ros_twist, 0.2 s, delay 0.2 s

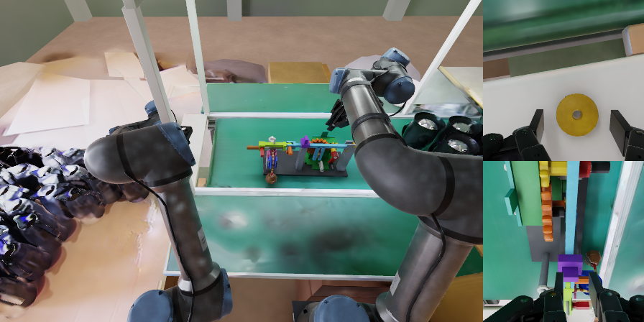R 650 -328 275, 0 43 -90, -100 -1 0, 26. L 689 297 25, -5 -29 -96, -99 17 0, 64. Camera -85 -1 914, 65 2 -76, 3 -100 -1

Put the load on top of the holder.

right_twist: {linear: {x: 0.000, y: 0.000, z: 0.000}, angular: {x: 0.00, y: 0.00, z: 0.00}}
right_gripper: {position: 0.026}
left_twist: {linear: {x: 0.002, y: -0.001, z: -0.001}, angular: {x: 0.01, y: -0.01, z: 0.00}}
left_gripper: {position: 0.024}
